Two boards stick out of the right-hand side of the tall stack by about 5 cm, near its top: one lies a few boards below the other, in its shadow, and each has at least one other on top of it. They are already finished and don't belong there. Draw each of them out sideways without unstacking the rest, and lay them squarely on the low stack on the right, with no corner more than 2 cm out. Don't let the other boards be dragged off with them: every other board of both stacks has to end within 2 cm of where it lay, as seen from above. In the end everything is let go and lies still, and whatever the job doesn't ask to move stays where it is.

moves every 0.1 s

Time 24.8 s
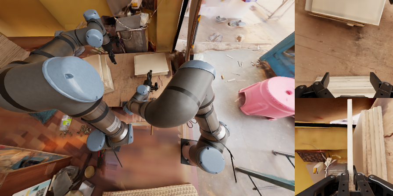C566 R499666393523500597500600500012 L422638399500600500532500405087

R499505499500504500516
R500502499500502500516
R500501499500501500510
hold
hold
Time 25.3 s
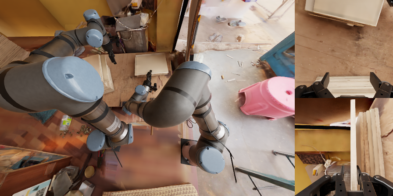C566 R499666392526500597500600500028 L422638399500600500532500405087

hold
hold
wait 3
R500500501500500500519
R500499501500500500519
R500497501500500500539
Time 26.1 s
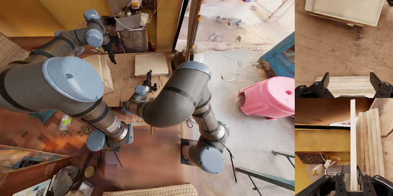C566 R499666392526500597500600500033 L422638399500600500532500405087

R500494500500500500539
R500491500500500500540
R500488500500500500540
R503489495500500501529
R505491490500500501521
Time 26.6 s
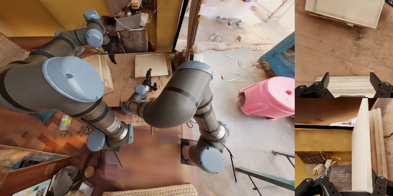C566 R499664392526500597501600500080 L422638399500600500532500405087

R507494484500500501511
R509496480
R510497478
R510497479
R508492484
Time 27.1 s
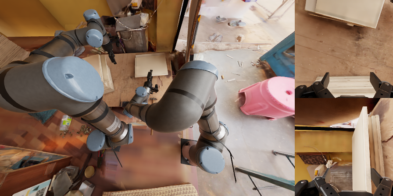C566 R501663387526501597500600499086 L422638399500600500532500405087

R505488489
R503488498 L494500498
R501491505 L489500496
R501494510 L484500493
R500496514 L480500491
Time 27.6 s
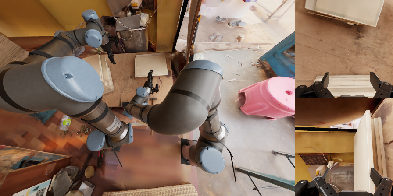C566 R502661386526501597500600499086 L420638398500600500532500405087

R500497516 L478500490
R500499517 L477500490
R500500514 L482500492
R500500515 L482500492
R499501516 L482500492
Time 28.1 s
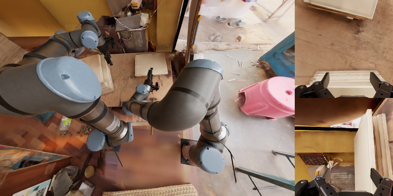C566 R502660391526500597500600500087 L414638396500600500532500405087

R499501518 L480500492
R499501519 L478500491
R499501520 L477500491
R500500516 L482501492
R500500512 L482501492
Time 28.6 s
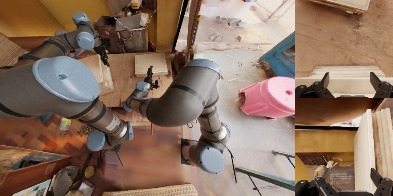C566 R501660396526500597500600500087 L408638394500600500532500405087

R500500508 L482501492
R501500506 L480500491
R501501505 L479500491
R501501504 L478500490
R500501503 L483500492
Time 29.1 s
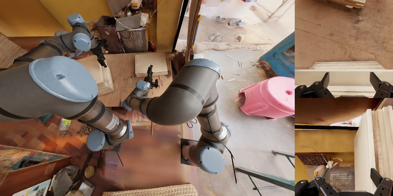C566 R501660398526500597500600500087 L402638391500600500532500405087

R500500502 L482500492
L482501492
L480501492
L479501491
R501500497 L483500493
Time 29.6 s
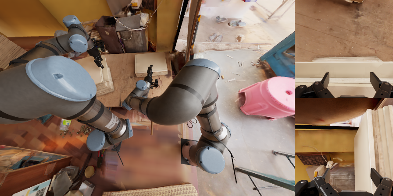C566 R501660398526500597500600500087 L396638389500600500532500405087

R501499492 L488500495
R501494491500500500460 L493500497
R501490490500500500460 L497500498
R501486491501500500460 L498501498
R501485493 L499501499
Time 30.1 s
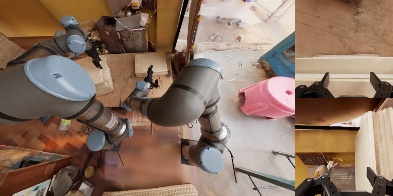C566 R501659396526500597500600500066 L394638388500600500532500405087

R501485494500500500460
R500486495500500500474
R500487495500500500486
R500488495500501500486
R500489495
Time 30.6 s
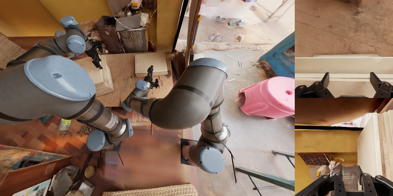C566 R502655395526500597500600500033 L394638388500600500532500405087

R500490496
R500490496
R500491497
R500492497
R500492497
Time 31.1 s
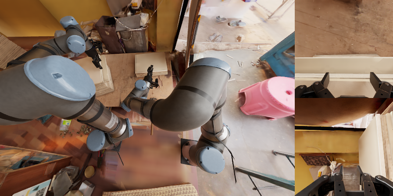C566 R502653394526500596500600500033 L394638388500600500532500405087

R500493497
R500494497
R501494497
R501495498
R501495498
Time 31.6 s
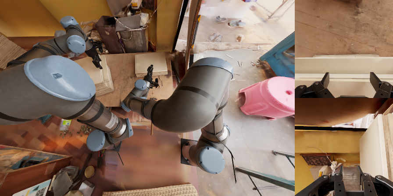C566 R502651394526500596500600500033 L394638388500600500532500405087

R500495498
R500495497
R500494497
R500494497
R500494497
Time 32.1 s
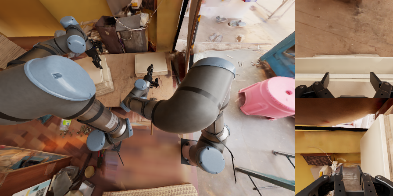C566 R502650393526500596500600500033 L394638388500600500532500405087

R501495498
R501496498
R501497498
R500498499
hold
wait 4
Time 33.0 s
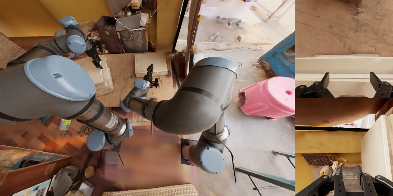C566 R502649393527500596500600500033 L394638388500600500532500405087

hold
R499500501500499500500
R493500504500497500500
R485500509500494500500
R474500516500491500500
R463499522500487500500
R452500528500483500500
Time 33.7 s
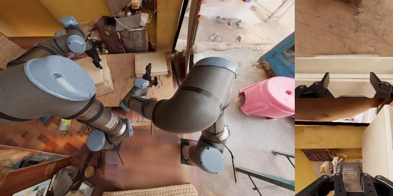C566 R496648396520500598500600500033 L394638388500600500532500405087

R441500532500480500500
R432500535500476500500
R423499536500473500500
R416499535500471500500
R411499532500468500500
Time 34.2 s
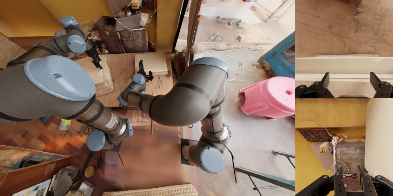C566 R475648406494500600500600500033 L394638388500600500532500405087

R407499529500466500500
R405500524500464500500
R405500518500463500500
R406500512500462500500
R409500505500461500500
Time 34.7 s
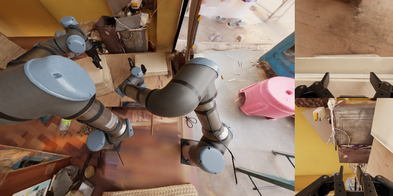C566 R447647413458500591500600500033 L394638388500600500532500405087

R414500498500460500500
R420500491500460500500
R427501484500460500500
R435501479500461500500
R444501474500462500500
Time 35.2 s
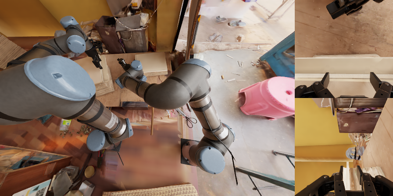C566 R422646410425500566500600500033 L394638388500600500532500405087

R452501470500463500500
R461502468500465500500
R470502466500466500500
R477502466500469499500
R484502467500471499500
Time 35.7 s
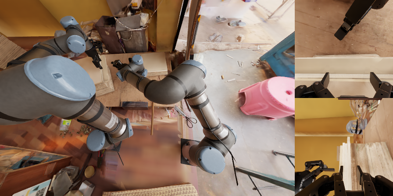C566 R410646400406500535500600500033 L394638388500600500532500405087

R490502469500474499500
R494502473500477500500
R498503477499481500500
R500503481499485500500
R501503487499489500500
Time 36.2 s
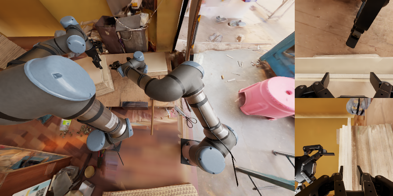C566 R408646392401500513500600500033 L394638388500600500531500405087

R501503492500493500500
R501503496500496500500
R501502498
R501502500
R501502501
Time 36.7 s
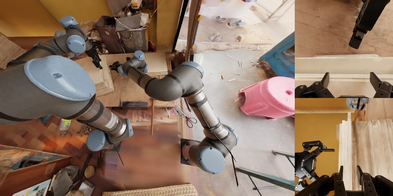C566 R409646390400500508500600500033 L394638388500600500531500405087

R500502501
R500502501
hold
hold
hold
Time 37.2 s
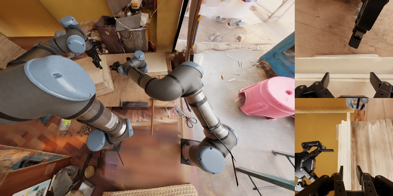C566 R409647390400500508500600500033 L394638388500600500531500405087

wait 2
R495499500 L501506500
R490499501 L501511500
R485499501500501500500 L501517500
R481500500 L501522500
R480500500 L501525500
R479500500500502500500 L501526500500501500500
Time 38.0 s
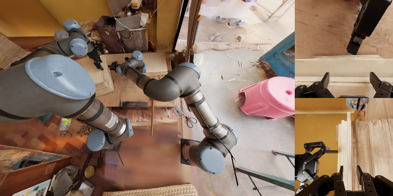C566 R405647391400500509500600500033 L394643388500600500532500405087

R479500500 L501526500
R483500500 L501521500
R485500500 L500515500
R486500500 L499509499
R487500500 L497505499
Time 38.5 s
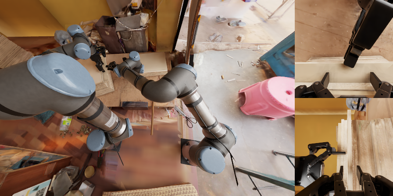C566 R400647391401500510500600500033 L394648388500600500531500405087

R487500500 L495502498
R487500501 L492501497
R487500501 L490500496
R487500501 L489500496
R488500500 L488499496
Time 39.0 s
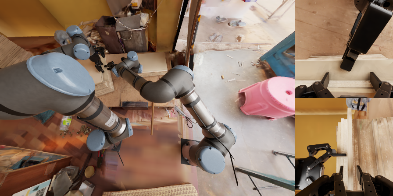C566 R396647392401500510500600500033 L392648387500600500531500405088

R488500500 L487499495
R489500500 L487499495
R490500500 L490499496
R491500500 L493499497
R494500499 L495500498
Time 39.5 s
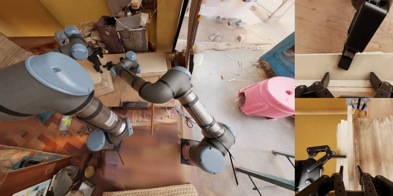C566 R393647392401500510500600500033 L389648386500600500531500405088

R496500499 L497500499
R497500499500500500467 L501499500
R498500499500500500467 L506498501
R499500499500500500467 L507494502
L508491502
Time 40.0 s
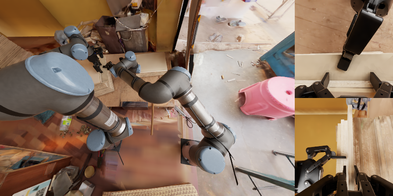C566 R392647392401500510500600500016 L389648386500600500531500405088

R499500499500500500480 L508488503
R500499500500500500488 L507487503
R500499500500500500488 L506487502
R500499500500500500488 L505487502
L505488502
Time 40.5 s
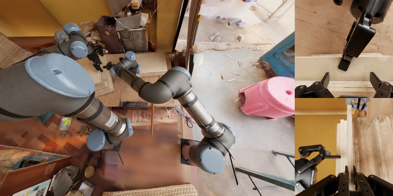C566 R392647392401500510500600500012 L391645387500600500531500405088

L504489502
L504490502
L503491501
L503492501
L503492501
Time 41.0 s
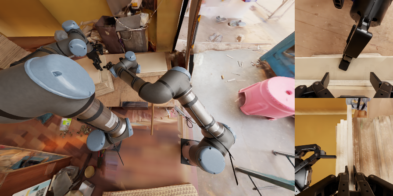C566 R392647392401500510500600500012 L392642387500600500531500405088

L503493501500499500500
L502493501
L502494501
L502494501
L502494501
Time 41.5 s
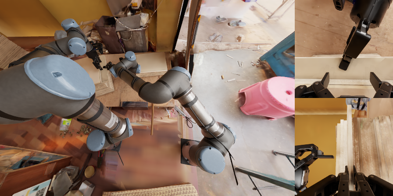C566 R392647392401500510500600500012 L393641387500600500532500405088

L502494501
L502495501
L502495501
L502495501
L502495501
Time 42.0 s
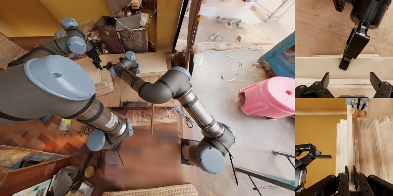C566 R392647392401500510500600500012 L393640387500600500532500405088

L502494501
L502495501
L502496501
L501497501
L501497501
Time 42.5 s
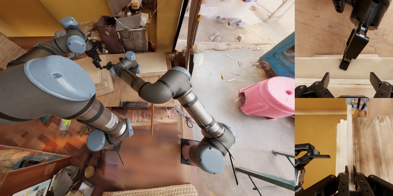C566 R392647392401500510500600500012 L394639388500600500532500405088

L501498501
hold
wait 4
L490501496
L466501486
L432501470
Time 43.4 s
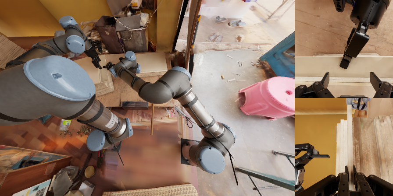C566 R392646392401500510500600500012 L391638387500600500532500405088

L398503450500501500500
L411503455
L395503438
L390504424500502500500
L412503436
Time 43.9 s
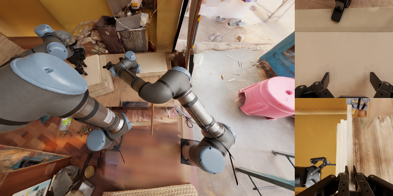C566 R392646392401500510500600500012 L362638371500600500530500405088

L411504427
L422504428
L435503437
L455503454
L473502471
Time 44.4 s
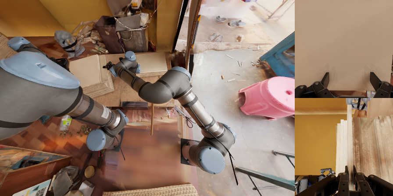C566 R392646392401500510500600500012 L340639352500600500530500404088

L486502484
L493501492
L497501496
L499501498
hold
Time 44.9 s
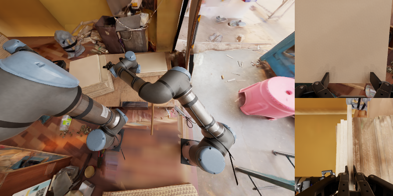C566 R392646392401500510500600500012 L337639349500600500530500404088

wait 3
R502501501 L501501501
R504501501
R506501502 L501502501
R507501503 L500502500
R508501503 L500502500
R508501503 L500502500
R508501503 L500502500
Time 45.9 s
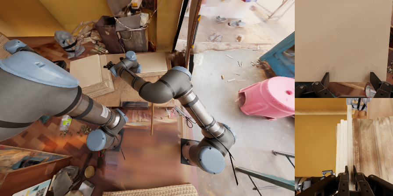C566 R394646392401500510500600500012 L337640349500600500530500404088

R507501503 L500503500
R507501503 L500502500
R506501503 L500502500
R506501503
R506501502 L500501500
